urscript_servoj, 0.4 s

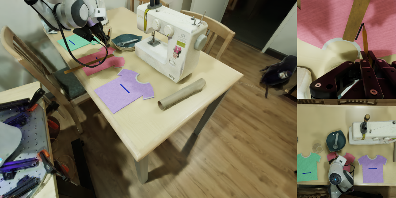R joints 44 36 -8 -116 -14 171 32, 547 401 66, 33 12 -94, -36 93 -1, 7. Camera 351 -428 552, 32 53 -78, 86 -50 1
servoj([0.7659, 0.6301, -0.1392, -2.0177, -0.2465, 2.9899, 0.5506])
rq_move(234)

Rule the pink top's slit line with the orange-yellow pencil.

servoj([0.8389, 0.5700, -0.1824, -2.1386, -0.2598, 3.0466, 0.6041])
rq_move(255)
